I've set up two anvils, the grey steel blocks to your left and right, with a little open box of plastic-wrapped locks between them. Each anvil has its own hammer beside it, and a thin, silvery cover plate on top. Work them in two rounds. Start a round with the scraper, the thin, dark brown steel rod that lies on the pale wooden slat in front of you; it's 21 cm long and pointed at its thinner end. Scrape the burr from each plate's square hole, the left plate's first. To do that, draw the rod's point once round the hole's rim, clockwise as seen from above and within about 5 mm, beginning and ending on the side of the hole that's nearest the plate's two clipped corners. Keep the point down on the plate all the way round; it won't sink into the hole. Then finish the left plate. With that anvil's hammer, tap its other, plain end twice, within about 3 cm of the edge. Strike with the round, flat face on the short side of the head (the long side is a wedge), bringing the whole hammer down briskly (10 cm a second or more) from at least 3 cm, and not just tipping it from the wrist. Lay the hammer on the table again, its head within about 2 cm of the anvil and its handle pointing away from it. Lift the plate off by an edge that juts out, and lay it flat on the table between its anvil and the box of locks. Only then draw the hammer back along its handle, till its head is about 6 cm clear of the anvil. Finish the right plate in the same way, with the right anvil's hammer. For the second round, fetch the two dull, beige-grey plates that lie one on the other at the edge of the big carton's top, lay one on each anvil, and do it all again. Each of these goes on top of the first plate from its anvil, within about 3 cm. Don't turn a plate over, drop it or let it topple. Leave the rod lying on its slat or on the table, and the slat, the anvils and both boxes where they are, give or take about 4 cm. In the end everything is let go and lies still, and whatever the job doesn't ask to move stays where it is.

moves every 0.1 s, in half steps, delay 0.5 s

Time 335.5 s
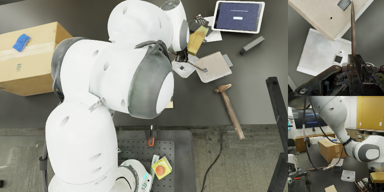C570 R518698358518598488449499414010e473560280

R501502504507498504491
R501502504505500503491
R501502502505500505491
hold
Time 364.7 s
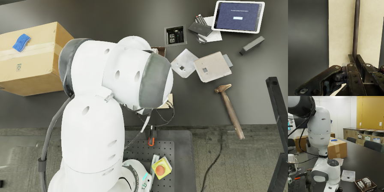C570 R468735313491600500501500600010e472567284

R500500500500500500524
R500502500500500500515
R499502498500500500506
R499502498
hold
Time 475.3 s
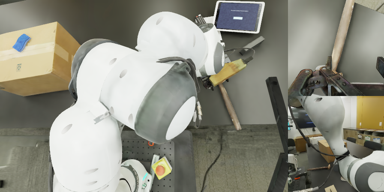C570 R560702318524593472409512461076e486561272

R520604518514512512500
R515596522512506509500
R512578526511502507500
R512566526511502505500
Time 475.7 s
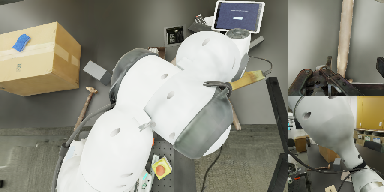C570 R568711316510597477404504473076e497569270

R512554526510500502500
R512548524510500502500
R512538524510500502500
R512534524510500502500
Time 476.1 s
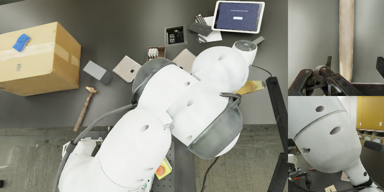C570 R569724314505597478402500478076e503578270

R511534521510500502500
R511534521510500502500
R509532521510500502500
R509532521510500502500
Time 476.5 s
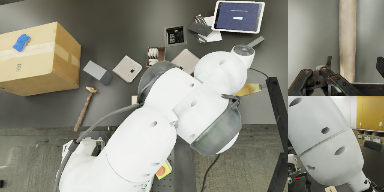C570 R569730314505598479402500479076e504583270

R509534521510500502500
R509530521508500502500
R511526521508500502500
R511522523508500502500
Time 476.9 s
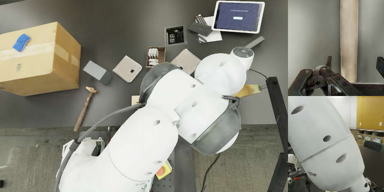C570 R570732313505598479402500479076e505585271

R511518521508500502500
R509516521508500502500
R507516520508500502500
R506516518508500502500
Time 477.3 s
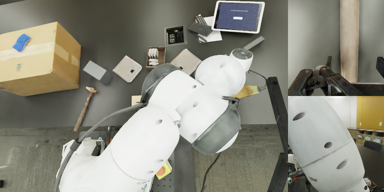C570 R570734313505598479402500479076e505586271

R505512514505498503500
R502508507
R501502502
hold
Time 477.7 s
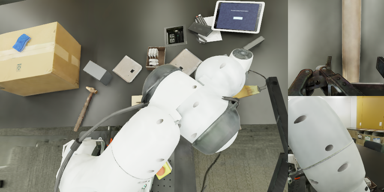C570 R571735315505598481402500479076e506588271

R498496500
R498496500
R496496499
R497496497
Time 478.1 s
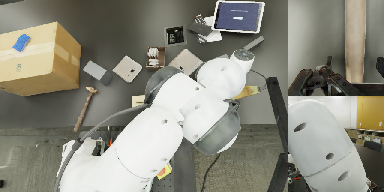C570 R571736316504598483402500479076e506590270

R499496498
R499496498
R499496498
R499496498
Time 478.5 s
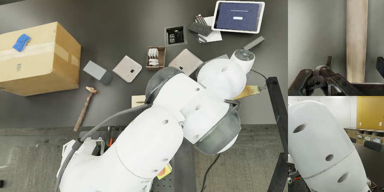C570 R571736316503598483402500478076e507590270

R499496498
R499496498
R499496498
R499496498
R499496498
R499496498
R497496497
R497498497
R497498497
R497498497
R497498497
R497498497
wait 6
R500502500500500498460
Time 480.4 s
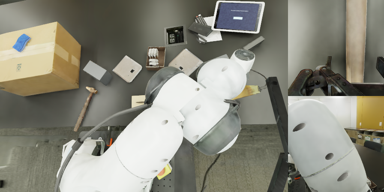C570 R571736316503598482402499478076e507589270

R502502500500500498460
R502502500500500498460
R504500501500500498460
R504500501500500498460
R504500501500500498460
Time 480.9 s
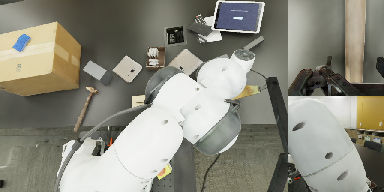C570 R571736316503598482402499478069e506589270

R504500501500500498464
R502502500500500498471
R502502500500500498471
R502502500500500498471
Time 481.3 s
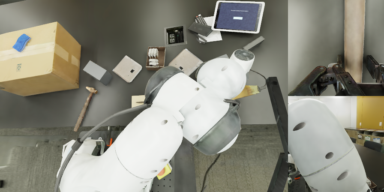C570 R571736316503598482402499478037e506589270

hold
hold
hold
hold
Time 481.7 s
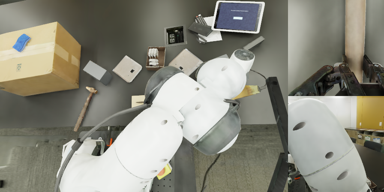C570 R571736316503598482402499478030e506589270

R504480493
R506456483
R509456463
R513458450
R510466453
R509478455
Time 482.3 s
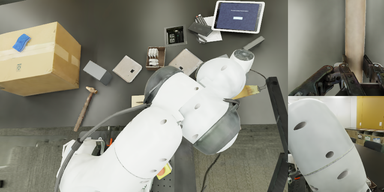C570 R571736316504598483402500478030e506588270

R507484463
R506488469
R505492481
R505494489
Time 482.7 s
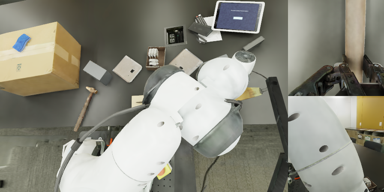C570 R572733310505598482402501479030e506586269

R505498495
R509496498
R510500501
R510504501
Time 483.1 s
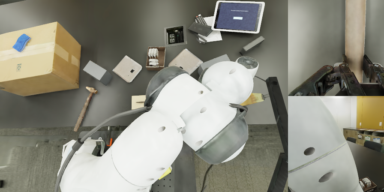C570 R572734305505598482402501480030e508584267

R512506503
R512504503
R514502503
R514500503
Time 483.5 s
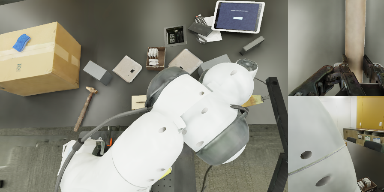C570 R572735304504598482402501480030e508584267

R514500503
R514500503
R513500505
R511500507
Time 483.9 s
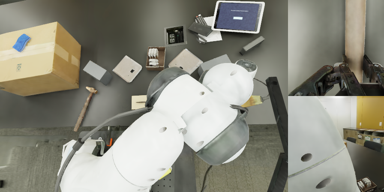C570 R572736304504598482402501480030e508584267

R506500508
R502502507
R499502506
hold
hold
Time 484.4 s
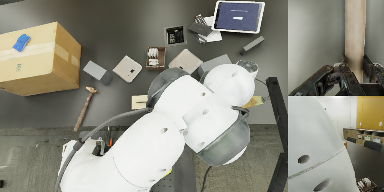C570 R573735303505598482402501479030e508585266

hold
hold
hold
R497498497
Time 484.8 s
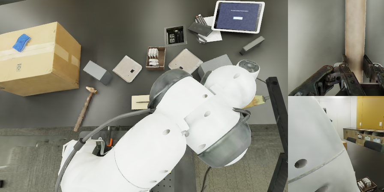C570 R574736305504598483402501478030e509585266

hold
hold
hold
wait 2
R500498498500500500525
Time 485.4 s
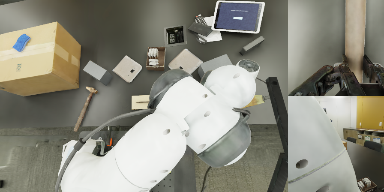C570 R573736305504598483402500478030e509585266

R500498498500500500525
R500498498500500500525
R499500498500500500517
R495502495500500502508
R495504495
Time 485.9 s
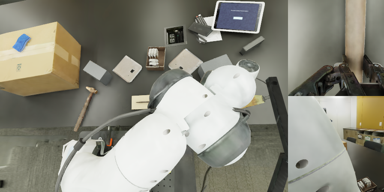C570 R573736305504598483402500478034e509585266

R495502495
R497502497
R496502499
R496502501
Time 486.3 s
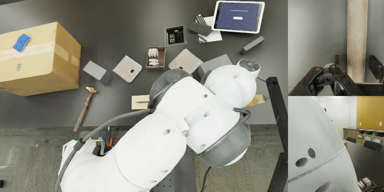C570 R574735305504598483402500478055e509585266

R496502501
R496502501
R494470507
R493440513
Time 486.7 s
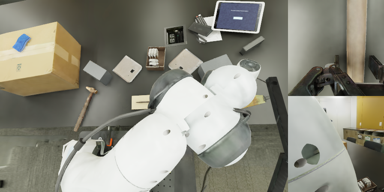C570 R574735304504598482402500478054e509585266

R487414528500500500535
R478398538500500500535
R467400549500500500532
R459408556498502500523
R452418558498502500515
R451424562499504498506
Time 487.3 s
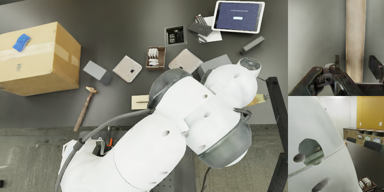C570 R573729307504599483403500478061e508581265

R462448542499506498500
R476470521499508498500
R489488503499508498500
R495498497499508498500
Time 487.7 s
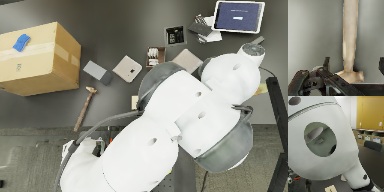C570 R569716317503599484403499475089e504573265

R497500495499508498500
R499498498499508498500
R500496500499506498500
R500496500
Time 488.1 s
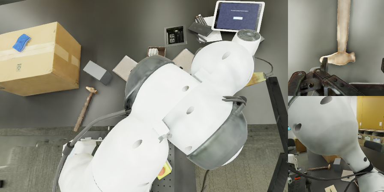C570 R565711321503599484403499475089e501570266

R500496502
R498496501
hold
hold
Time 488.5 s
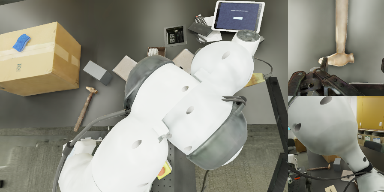C570 R565711320503598483403499477089e501569266

hold
hold
hold
hold
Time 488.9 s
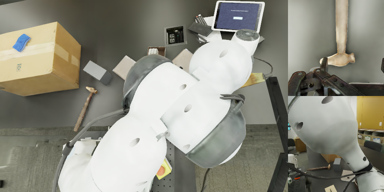C570 R565711321504598483402500478089e500569267

hold
hold
hold
hold
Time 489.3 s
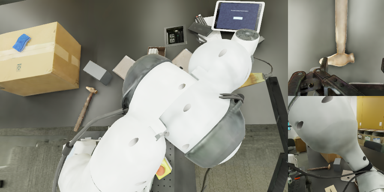C570 R565711320504598482402500478089e500569267

hold
hold
hold
hold
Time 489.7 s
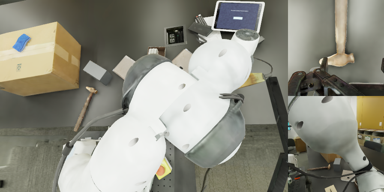C570 R565711320504598482402500478089e500569267

hold
hold
hold
